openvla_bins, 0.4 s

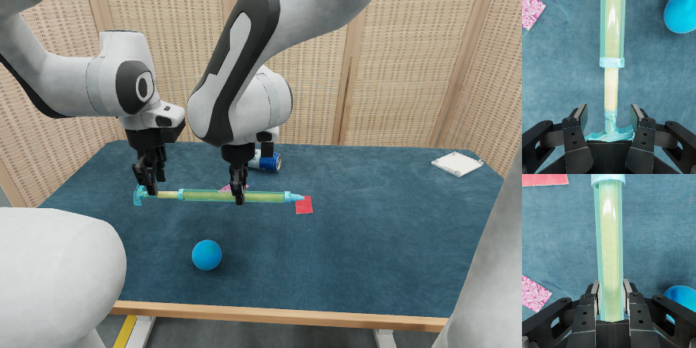R -49 49 708, 1 84 55, -6 55 -83, 23. L -252 21 707, 0 84 54, -4 54 -84, 50. Camera 542, 0 -84 -55

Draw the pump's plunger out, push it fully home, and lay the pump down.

128 128 128 128 128 128 0 128 135 133 128 128 128 150
